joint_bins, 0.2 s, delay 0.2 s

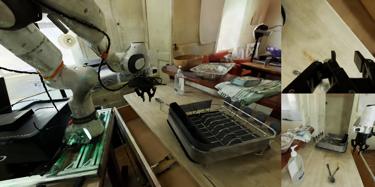R joints 73 -36 -72 -161 -51 142 -20, 355 94 153, 6 9 -99, -92 40 -1, 38. Camera 286 -556 514, 5 90 -43, 99 -10 -11

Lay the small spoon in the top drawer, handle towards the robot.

113 156 154 138 167 139 101 111
